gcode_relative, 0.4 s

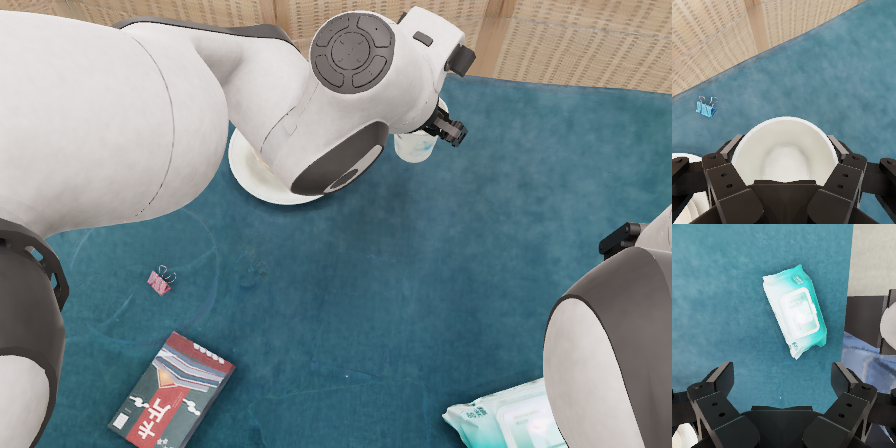R 327 -245 300, -1 -2 -100, -100 -1 1, 85. L 655 -94 157, 46 -27 -84, -52 -85 -1, 67. Camera 179 -30 788, 43 5 -90, 12 -99 0

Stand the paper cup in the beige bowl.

T2 G91 G1 X0.5 Y46.3 Z-0.7 A-0.1 B-0.1 C5.2 S67.6
